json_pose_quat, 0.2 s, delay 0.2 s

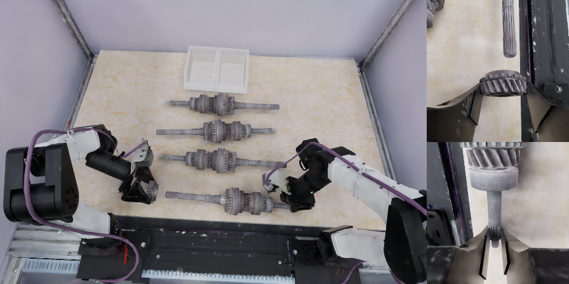R 129 -220 26, -23 40 -89, 97 0 -25, 17. L 150 215 64, -19 -83 -52, -92 -2 38, 67. Camera -81 16 840, 46 2 -89, 4 -100 0
{"right": {"position": [0.129, -0.220, 0.026], "rotation": [0.233, -0.705, -0.668, -0.055], "gripper": 0.017}, "left": {"position": [0.150, 0.215, 0.064], "rotation": [0.444, 0.683, -0.540, 0.210], "gripper": 0.067}}

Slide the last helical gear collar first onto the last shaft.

{"right": {"position": [0.127, -0.219, 0.028], "rotation": [0.233, -0.716, -0.656, -0.045], "gripper": 0.000}, "left": {"position": [0.143, 0.201, 0.076], "rotation": [0.478, 0.674, -0.513, 0.234], "gripper": 0.050}}
